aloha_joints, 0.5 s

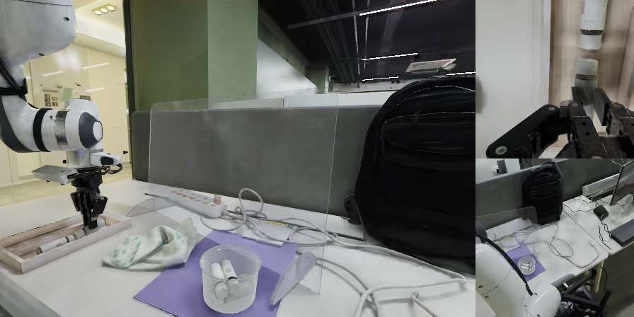R joints 24 34 11 -121 -12 155 43, 458 335 42, -1 0 -100, -1 100 0, 20. Camera 83 -337 327, 88 45 -14, 46 -89 1
[0.427, 0.586, 0.186, -2.120, -0.211, 2.708, 0.751, 0.23]

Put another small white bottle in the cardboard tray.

[0.443, 0.613, 0.174, -2.093, -0.232, 2.707, 0.781, 0.00]
